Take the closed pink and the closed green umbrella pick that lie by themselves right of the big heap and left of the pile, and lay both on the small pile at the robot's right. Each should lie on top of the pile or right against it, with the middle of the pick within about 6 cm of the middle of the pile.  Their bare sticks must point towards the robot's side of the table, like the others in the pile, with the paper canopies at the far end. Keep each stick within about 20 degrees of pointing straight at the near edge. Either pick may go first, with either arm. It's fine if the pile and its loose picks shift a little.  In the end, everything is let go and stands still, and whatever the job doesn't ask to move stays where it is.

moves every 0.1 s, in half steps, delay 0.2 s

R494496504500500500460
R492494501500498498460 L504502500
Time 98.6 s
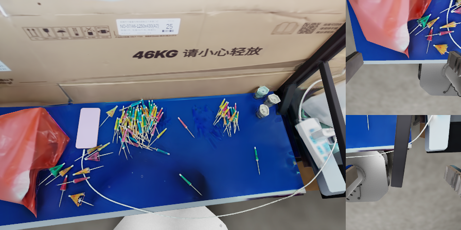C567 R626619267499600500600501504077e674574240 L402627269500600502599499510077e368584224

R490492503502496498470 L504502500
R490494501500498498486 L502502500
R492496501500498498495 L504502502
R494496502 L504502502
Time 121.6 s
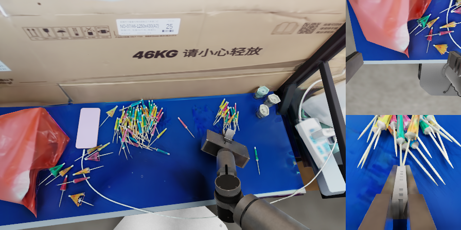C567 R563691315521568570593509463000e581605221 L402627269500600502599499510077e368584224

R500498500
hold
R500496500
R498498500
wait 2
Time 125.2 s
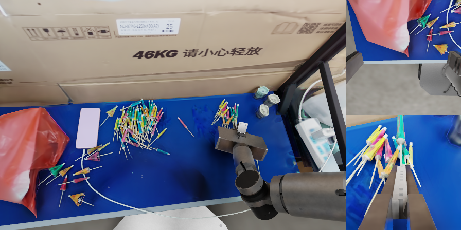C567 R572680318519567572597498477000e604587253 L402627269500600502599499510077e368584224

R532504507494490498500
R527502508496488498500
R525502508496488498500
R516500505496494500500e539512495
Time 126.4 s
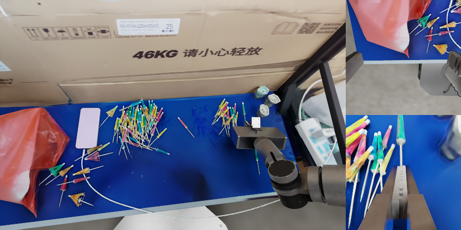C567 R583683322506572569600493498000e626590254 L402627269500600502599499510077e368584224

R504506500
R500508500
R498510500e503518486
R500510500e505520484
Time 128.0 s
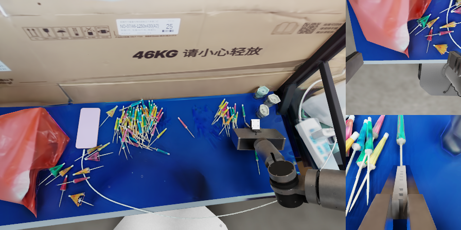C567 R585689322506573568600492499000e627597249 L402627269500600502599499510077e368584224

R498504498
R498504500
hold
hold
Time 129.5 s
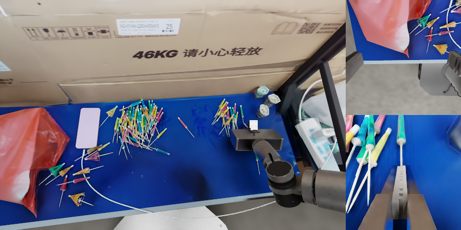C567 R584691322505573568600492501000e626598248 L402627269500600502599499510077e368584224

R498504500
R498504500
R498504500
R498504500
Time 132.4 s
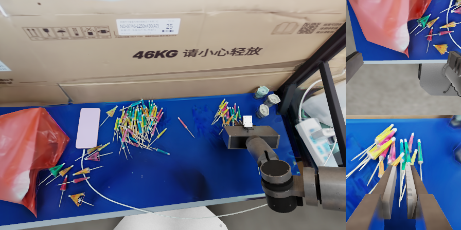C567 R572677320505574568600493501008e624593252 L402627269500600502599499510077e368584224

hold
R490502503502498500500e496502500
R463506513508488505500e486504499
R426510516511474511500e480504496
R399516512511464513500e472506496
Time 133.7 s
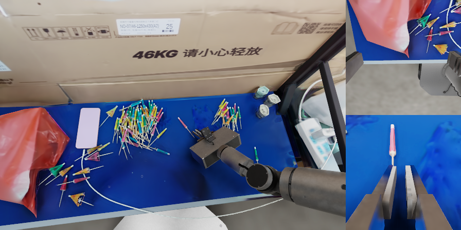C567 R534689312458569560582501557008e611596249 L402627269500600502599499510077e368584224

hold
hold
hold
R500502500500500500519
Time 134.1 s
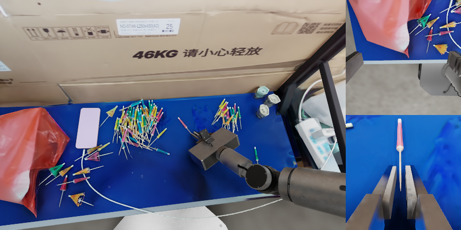C567 R533690311457569558581501558008e610596248 L402627269500600502599499510077e368584224

R500504500500500500519
R500504500500498500505
hold
R500504500
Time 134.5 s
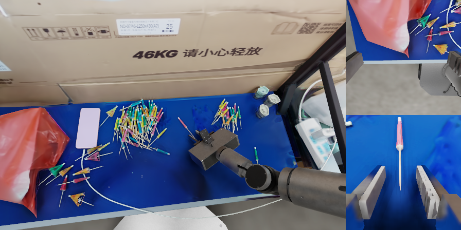C567 R533691311457569558581501559027e610596248 L402627269500600502599499510077e368584224

R500506500
R500506500
hold
R500504500
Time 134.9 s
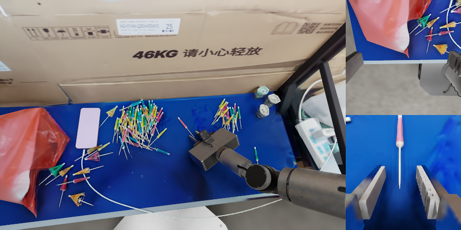C567 R534692311457569558581500559027e610597247 L402627269500600502599499510077e368584224

R500504500
R500504500500498500500
R500504500e503512490
hold
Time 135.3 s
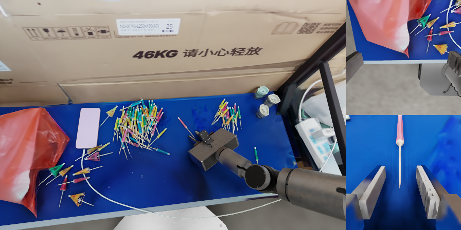C567 R534692311457569558580500560027e610598247 L402627269500600502599499510077e368584224

R500504498
hold
hold
hold
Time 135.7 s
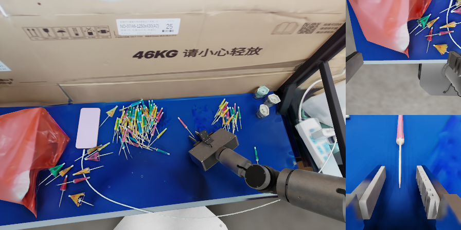C567 R534693311457569557580501560027e610599245 L402627269500600502599499510077e368584224

R500502500
hold
hold
R500502500
hold
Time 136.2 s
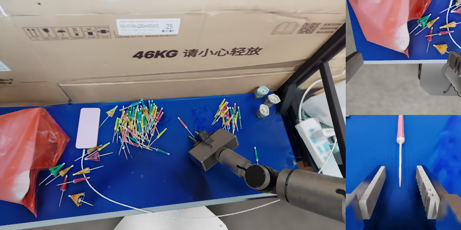C567 R534693311457569557580500560027e610599245 L402627269500600502599499510077e368584224

hold
hold
R500498498
R500496498
hold
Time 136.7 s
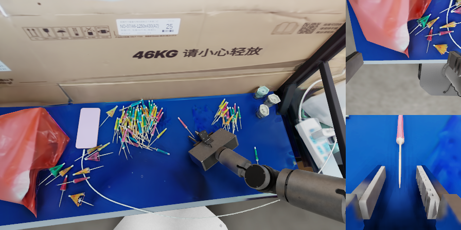C567 R534693311457569558580500560027e610600245 L402627269500600502599499510077e368584224

hold
hold
hold
R502502500500500500472
R500504500500500500472
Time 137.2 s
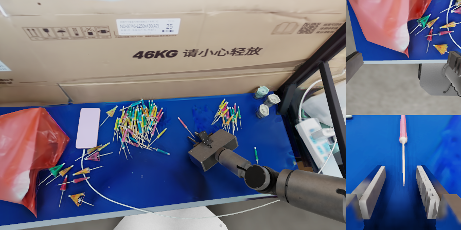C567 R533693311456570557580502559027e610599245 L402627269500600502599499510077e368584224

R500502500500500500491
hold
hold
hold
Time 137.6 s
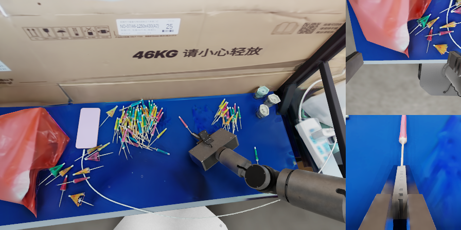C567 R534693311457569558580500560000e610599245 L402627269500600502599499510077e368584224

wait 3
R500496500
R500492500
R500486500
R504474500
R506464500
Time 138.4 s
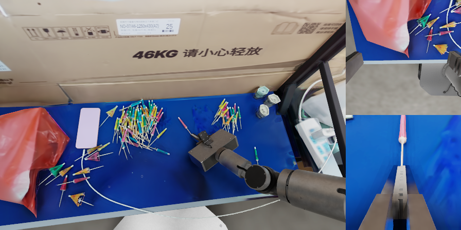C567 R533692310456570557580502560000e611598247 L402627269500600502599499510077e368584224

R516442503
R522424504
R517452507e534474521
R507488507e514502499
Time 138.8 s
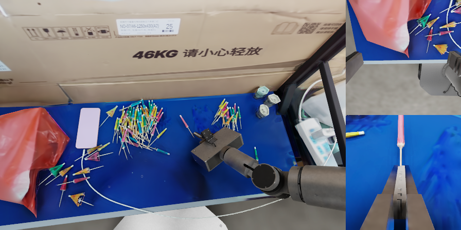C567 R535682310456570557580502560000e616591253 L402627269500600502599499510077e368584224

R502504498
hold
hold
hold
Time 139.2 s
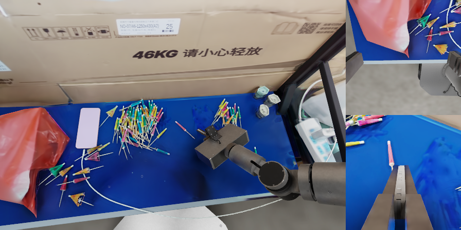C567 R536678310456569557580501560000e619588255 L402627269500600502599499510077e368584224

R496508502500496500528
R492516501500494500528
R492520499500494500513
R492518497500494500500
R492516499500494500500e501524482
R496508500e505520486
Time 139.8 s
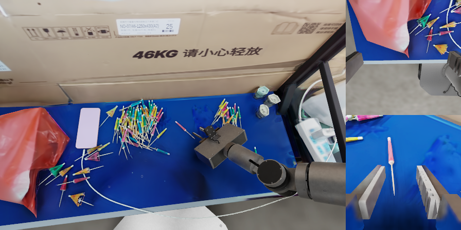C567 R535682311454569556578500563028e619591253 L402627269500600502599499510077e368584224

R498510498500498500500
R498512500500496500500
R496512498500494500500
R496510500
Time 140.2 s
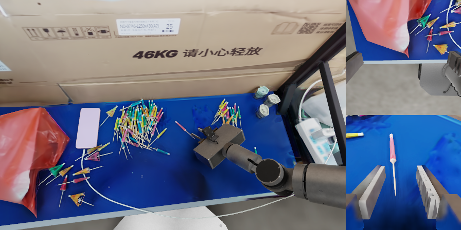C567 R535684311453569555576500565028e619594251 L402627269500600502599499510077e368584224

R498510500500498500500
R498510498500496500500
R496508500
R496506500
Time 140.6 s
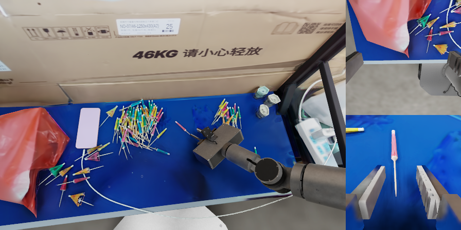C567 R534686311451569553574500568028e618596249 L402627269500600502599499510077e368584224

R498506498498498500500
R500506500
R498504500500498500500e501512490
R498504500e501512488
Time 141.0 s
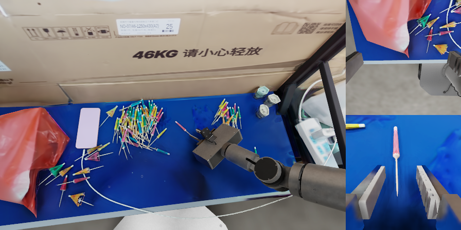C567 R534687311451570552573500569028e618598248 L402627269500600502599499510077e368584224

R500506498
R498504498500498500500
R498504500
R498506500
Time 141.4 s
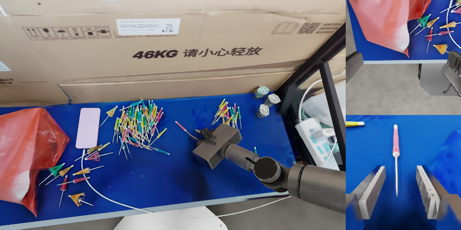C567 R533688311450570552572500569028e617599246 L402627269500600502599499510077e368584224

R498506500500498500500
R498504500
R500504498
R500504498500498500500
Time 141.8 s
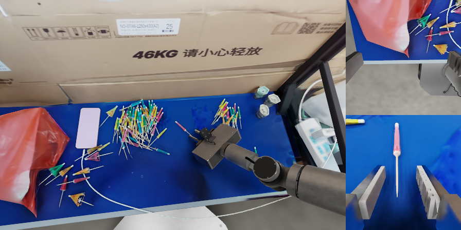C567 R533689311449569551571500570028e617601245 L402627269500600502599499510077e368584224

R500504500
hold
hold
hold
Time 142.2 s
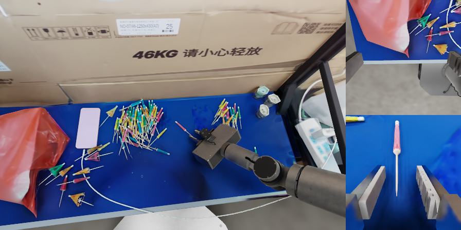C567 R533690311449570551571500571028e617602244 L402627269500600502599499510077e368584224

hold
R498502500
R496504500
R494504498
hold
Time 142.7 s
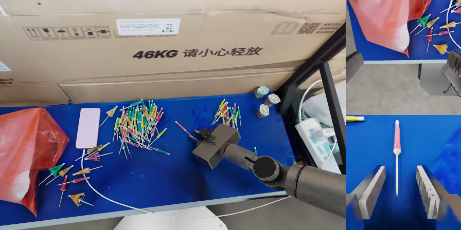C567 R533690311449569551571500571028e616602243 L402627269500600502599499510077e368584224

R498502500500498500500
R498504502
R496504500
hold
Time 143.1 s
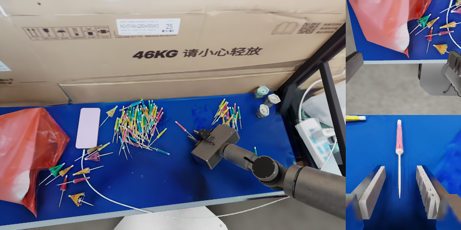C567 R532691311449569550570501571028e615603242 L402627269500600502599499510077e368584224

R498502500
R498504502
R498506500
R498504500
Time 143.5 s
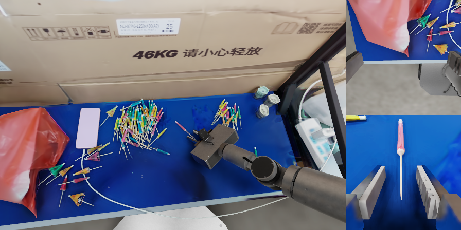C567 R532691311449569550570501571028e614604241 L402627269500600502599499510077e368584224

R500504500
R500504500
R498506500500498500500
R498504500e493512483
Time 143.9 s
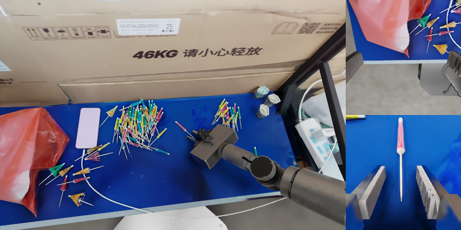C567 R531692311448569550570501571028e613605239 L402627269500600502599499510077e368584224

R498504496
hold
hold
hold
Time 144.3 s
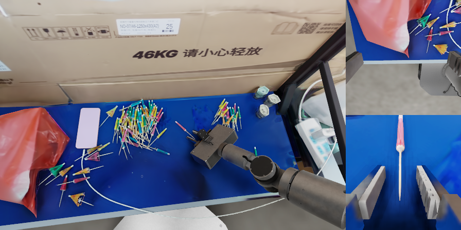C567 R532693311448570550569500572028e612607237 L402627269500600502599499510077e368584224

R500502500
hold
R500502500
hold
hold
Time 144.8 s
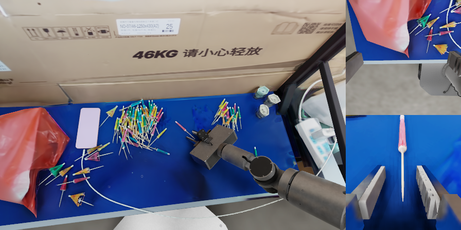C567 R531693311448569550570501572028e611607237 L402627269500600502599499510077e368584224

R500502500
R500504500
R500500500
R500500500
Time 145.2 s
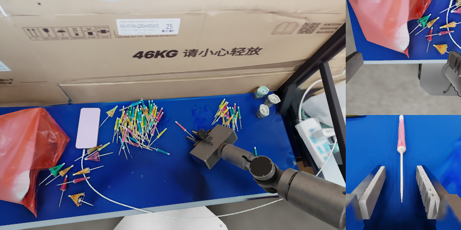C567 R531693311448569550570501572027e611607237 L402627269500600502599499510077e368584224

R500506494
R502502498
hold
hold
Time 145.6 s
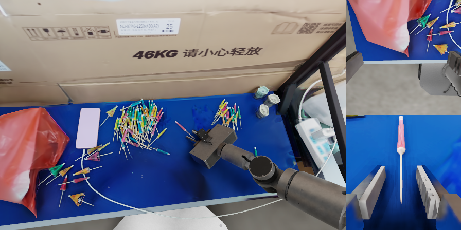C567 R531693312448569550570500572027e611607236 L402627269500600502599499510077e368584224

hold
hold
R500500500500500500472
R500500500500500500472
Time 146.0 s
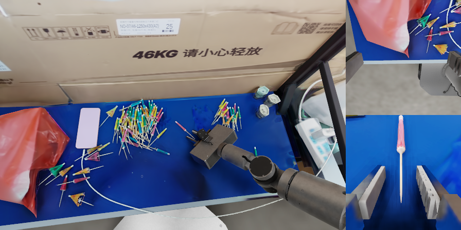C567 R531693311448569550570500572027e611607237 L402627269500600502599499510077e368584224

R500498500500500500492
hold
hold
hold
